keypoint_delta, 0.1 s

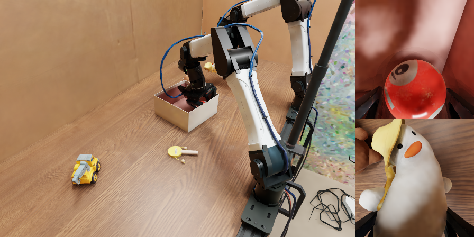R 227 437 1063, -23 97 -7, 63 21 75, 64. L 113 501 778, 30 95 -1, 64 -20 74, 70. Camera 541, 0 58 81, 100 0 0

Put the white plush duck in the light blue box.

R466438439506504552454485493 L496408476472507527467506519
